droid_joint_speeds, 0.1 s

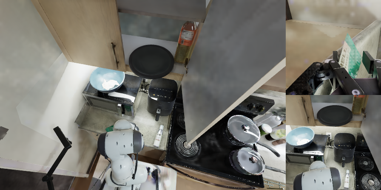R joints 17 7 -3 -169 113 128 -85, 265 216 29, 16 79 -59, 11 58 80, 47. Camera -28 -106 1320, 53 10 -84, 19 -98 0

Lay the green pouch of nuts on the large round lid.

[0.08, 0.20, 0.09, 0.13, 0.24, -0.01, -0.10, 0.48]
